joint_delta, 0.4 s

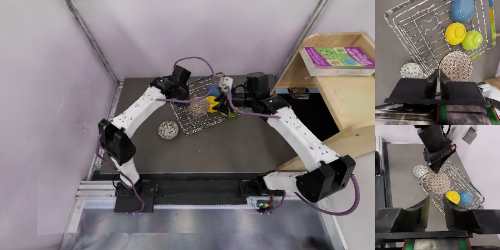R joints 21 76 71 -27 -42 -37, 316 -79 287, 34 85 -39, 94 -28 21, 36. L joints -35 105 102 -52 -7 -32, 375 45 216, 54 -24 -81, -7 -97 24, 4. Camera -111 19 854, 49 3 -87, 0 -100 -4

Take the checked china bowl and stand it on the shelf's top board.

R497474490482473483499 L482508533546537518496
